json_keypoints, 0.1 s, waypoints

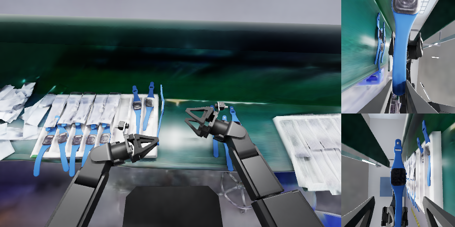R 485 -48 143, 46 88 -4, 2 -5 -100, 71. L 391 69 139, 34 -94 -9, 5 -8 100, 18. Base. Camera 220 24 625, 50 -1 -87, -1 -100 1
{"right": {"points": [429.3, -154.4, 147.7, 484.3, -46.0, 188.9, 485.8, -50.5, 97.8]}, "left": {"points": [350.6, 181.2, 150.0, 392.4, 67.3, 158.2, 390.6, 70.4, 119.9]}, "base": [0.0, 0.0, 0.000]}

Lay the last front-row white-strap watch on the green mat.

{"right": {"points": [433.6, -139.7, 132.1, 490.6, -34.1, 177.7, 489.7, -33.8, 86.0]}, "left": {"points": [351.9, 156.4, 136.8, 393.6, 43.6, 142.0, 392.0, 43.8, 122.1]}, "base": [-0.7, 0.5, -0.001]}
